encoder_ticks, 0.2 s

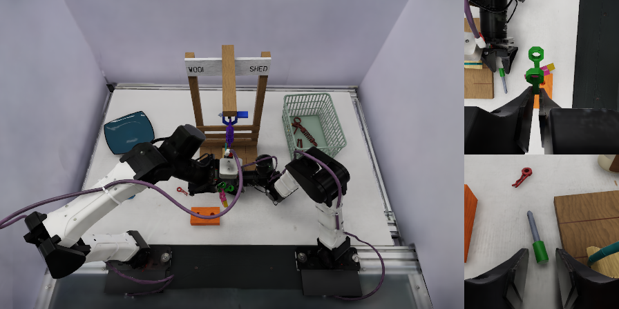R joints 37 118 38 59 -47 -15, 261 41 22, 7 97 -25, 100 -8 -1, 31. L joints -48 70 74 -57 27 30, 147 54 246, 3 -70 -71, -100 -4 1, 6. Camera -165 14 956, 51 -1 -86, 0 -100 1
2468,3393,2477,2723,1519,1874,31,1499,2843,2891,1395,2351,2394,6

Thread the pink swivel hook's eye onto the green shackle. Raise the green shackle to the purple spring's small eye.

2478,3399,2492,2705,1518,1867,33,1499,2843,2891,1395,2351,2394,0
